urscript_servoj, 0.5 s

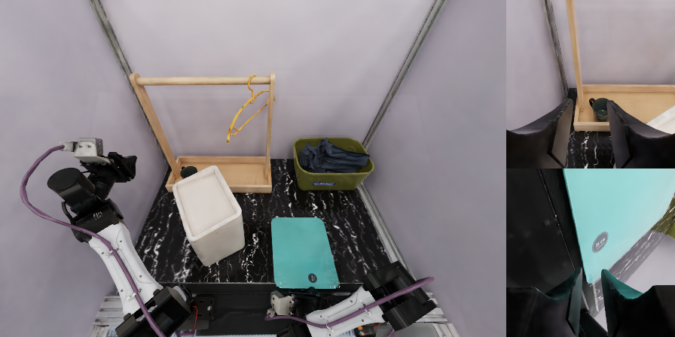R joints 109 96 46 -63 39 34, 40 -144 46, 70 -7 -71, 70 -7 71, 22. L joints 43 65 76 -3 43 -5, 326 450 457, 100 -1 9, -1 -100 -1, 39. Camera -115 55 869, 69 0 -73, -1 -100 -1
servoj([1.9074, 1.6760, 0.7944, -1.0929, 0.6876, 0.5877]) # right
rq_move(192) # right
servoj([0.7569, 1.1378, 1.3189, -0.0518, 0.7585, -0.0883]) # left
rq_move(142) # left

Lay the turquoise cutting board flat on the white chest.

servoj([1.8518, 1.7173, 0.6797, -0.8229, 0.7310, 0.4182]) # right
rq_move(188) # right
rq_move(139) # left
